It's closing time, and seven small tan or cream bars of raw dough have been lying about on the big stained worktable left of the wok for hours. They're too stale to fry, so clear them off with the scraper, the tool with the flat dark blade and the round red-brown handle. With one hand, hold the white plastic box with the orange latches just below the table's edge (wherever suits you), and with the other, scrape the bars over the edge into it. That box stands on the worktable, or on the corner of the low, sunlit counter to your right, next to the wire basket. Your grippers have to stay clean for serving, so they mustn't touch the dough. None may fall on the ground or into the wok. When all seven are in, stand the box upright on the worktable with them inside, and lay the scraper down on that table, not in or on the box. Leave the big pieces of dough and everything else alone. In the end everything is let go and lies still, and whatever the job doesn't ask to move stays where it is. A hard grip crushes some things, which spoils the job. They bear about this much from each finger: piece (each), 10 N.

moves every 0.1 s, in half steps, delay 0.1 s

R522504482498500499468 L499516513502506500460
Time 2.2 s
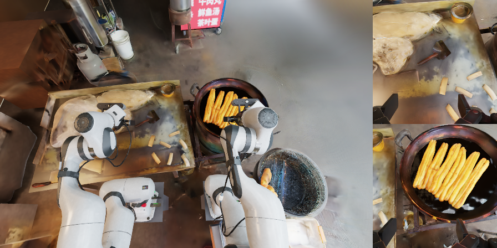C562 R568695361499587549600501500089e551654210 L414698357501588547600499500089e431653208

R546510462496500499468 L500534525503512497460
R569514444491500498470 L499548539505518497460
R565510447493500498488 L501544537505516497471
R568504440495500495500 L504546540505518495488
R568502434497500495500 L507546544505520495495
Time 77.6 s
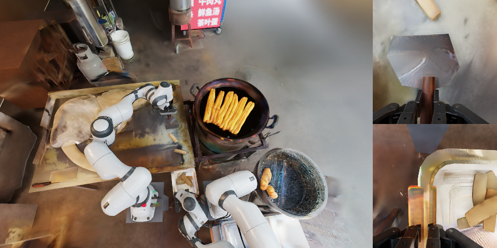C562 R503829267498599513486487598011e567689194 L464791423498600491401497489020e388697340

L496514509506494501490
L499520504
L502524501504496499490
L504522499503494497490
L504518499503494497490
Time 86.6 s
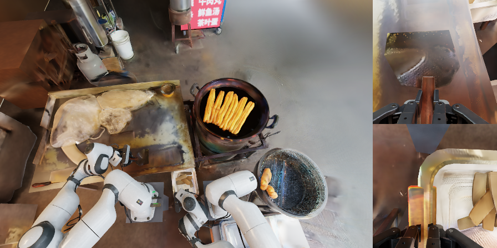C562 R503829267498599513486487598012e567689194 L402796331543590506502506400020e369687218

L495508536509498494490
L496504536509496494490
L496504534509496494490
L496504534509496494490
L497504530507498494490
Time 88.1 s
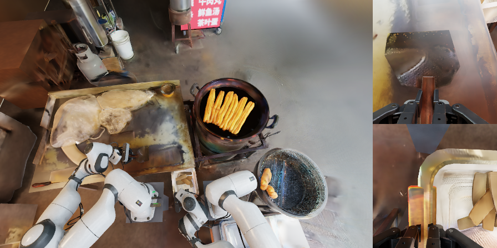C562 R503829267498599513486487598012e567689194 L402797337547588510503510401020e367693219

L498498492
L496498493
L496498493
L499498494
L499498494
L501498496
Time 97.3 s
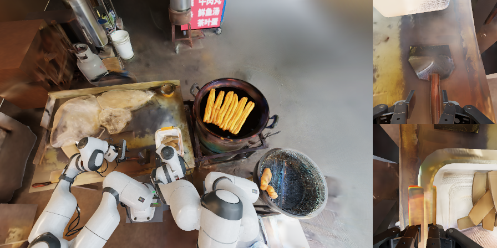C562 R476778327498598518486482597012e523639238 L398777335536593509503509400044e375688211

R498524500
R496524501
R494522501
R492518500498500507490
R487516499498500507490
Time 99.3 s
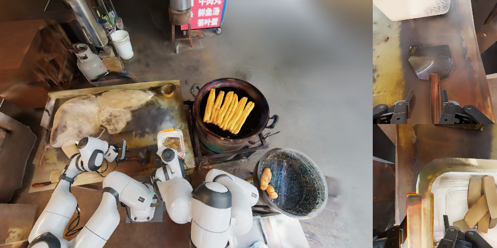C562 R475784327497598520486480597052e518640243 L398778335536593509503509400044e375688211

R503502497
hold
hold
R501482498
R502464493
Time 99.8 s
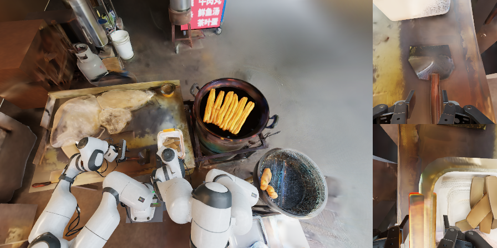C562 R475784327498598518486481597052e519639242 L398778335536593509503509400044e375688211

R503428487
R508400482
R514372480507500496500
R518354481513502493500
R519384493517502492500
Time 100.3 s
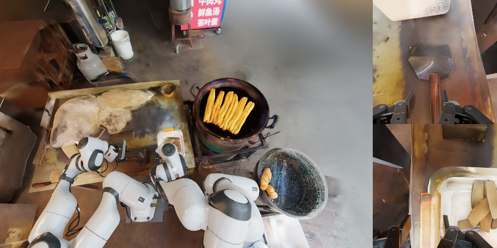C562 R474772322494599510485489598052e529638236 L398778335536593509503509400044e375688211

R522420505521504493500
R526456512520504491500
R530480513515506492500
R528488512511506493500
R523490511509506494500
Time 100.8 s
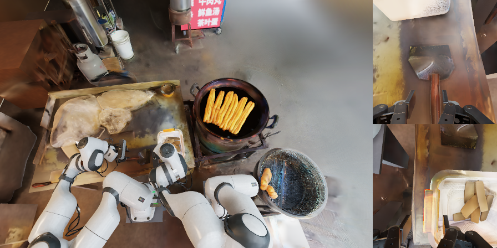C562 R474761321494599514484485598052e538644223 L398778335536593509503509400044e375688211

R516488508509506494500
R509488504507504496500
R504490501
R502494500
hold
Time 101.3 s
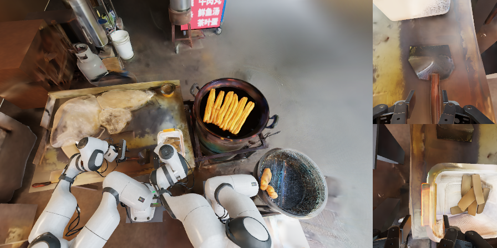C562 R476760322498598518486482597052e539645221 L398778335536593509503509400044e375688211

hold
hold
hold
hold
hold
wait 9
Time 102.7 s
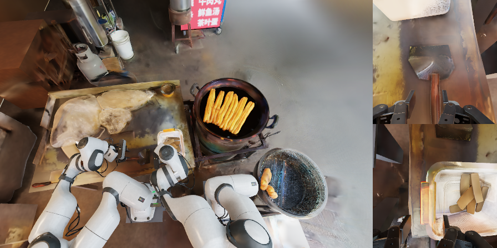C562 R477759322498598519486481597052e539646219 L398778335536593509503509400044e375688211

hold
R496500499
R494498501
R494496501
R496496501
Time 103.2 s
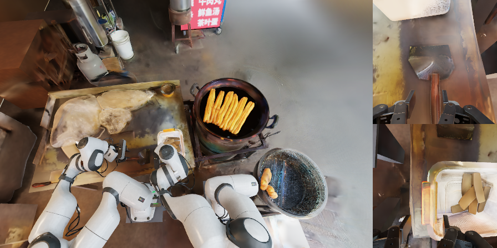C562 R477760322498598518486482597052e539646220 L398778335536593509503509400044e376688211

hold
hold
hold
hold
hold
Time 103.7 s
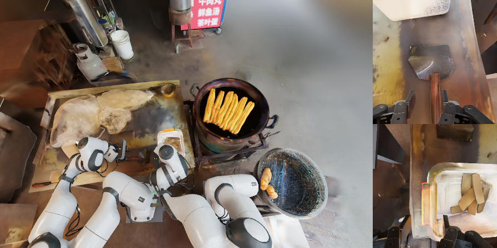C562 R476760322498598518486482597052e539646220 L398778335536593509503509400044e376688211

hold
hold
hold
hold
hold
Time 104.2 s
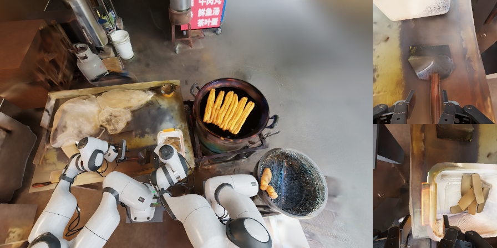C562 R476760322498598518486482597052e539646220 L398778335536593509503509400044e376688211

hold
hold
hold
hold
hold
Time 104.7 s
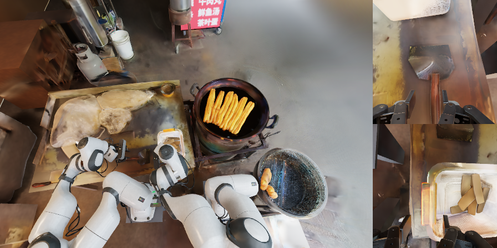C562 R476760322498598518486482597052e539646220 L398778335536593509503509400044e376688211

done
